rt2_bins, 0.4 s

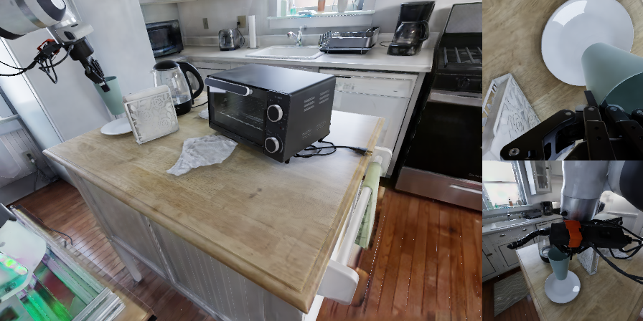R 492 298 183, 24 -4 -97, 63 77 13, 4. Camera 30 -583 391, 69 47 -55, 52 -85 -8

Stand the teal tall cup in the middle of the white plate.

0 129 129 105 128 128 128 255
